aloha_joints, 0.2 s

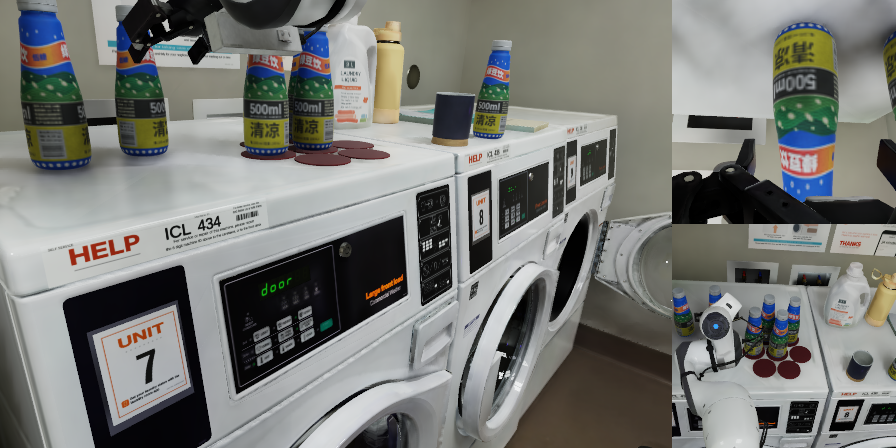R joints 1 17 5 -91 -9 161 5, 828 83 141, 80 6 -60, -9 100 -1, 85. Camera 202 432 145, 61 -72 -33, -75 -66 5
[0.015, 0.304, 0.095, -1.580, -0.149, 2.816, 0.089, 1.00]

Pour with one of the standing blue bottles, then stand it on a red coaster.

[0.022, 0.316, 0.089, -1.566, -0.156, 2.822, 0.103, 1.00]
